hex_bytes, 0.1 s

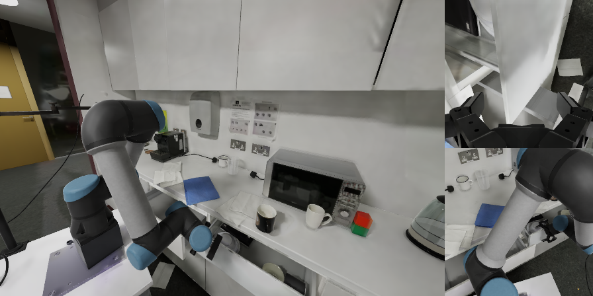R -85 655 559, -11 75 66, -46 55 -70, 85. Camera 585, 1 31 95, 100 -3 0

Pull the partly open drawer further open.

82884B849800800800003
